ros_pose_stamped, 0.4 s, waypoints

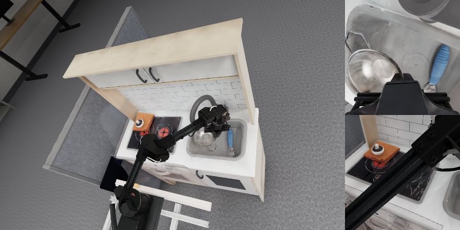R 338 -249 19, -13 34 -93, 34 -87 -36, 6. Camera 16 -500 764, 41 49 -76, 26 -87 -42
pose: {position: {x: 0.3383, y: -0.2492, z: 0.0195}, orientation: {x: -0.966, y: -0.182, z: 0.035, w: 0.181}}
gripper: {position: 0.0057}

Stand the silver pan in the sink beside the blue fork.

pose: {position: {x: 0.3435, y: -0.2438, z: -0.0317}, orientation: {x: -0.965, y: -0.186, z: 0.032, w: 0.182}}
gripper: {position: 0.0000}
